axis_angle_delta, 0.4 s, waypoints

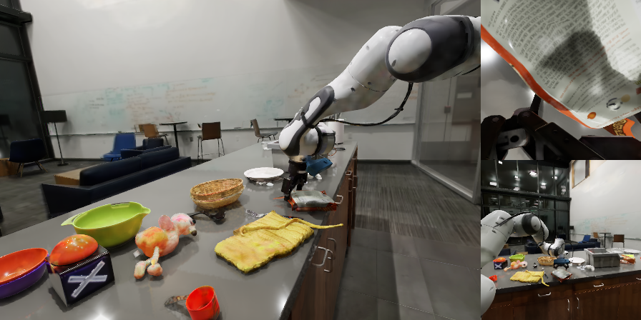R 750 32 15, 20 5 -98, -41 91 -3, 85. Camera -17 562 377, 90 -37 -21, -39 -92 -6

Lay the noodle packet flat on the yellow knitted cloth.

position: -2.0 -1.4 0.5; rotation: 0.10 0.12 -0.99 8.3
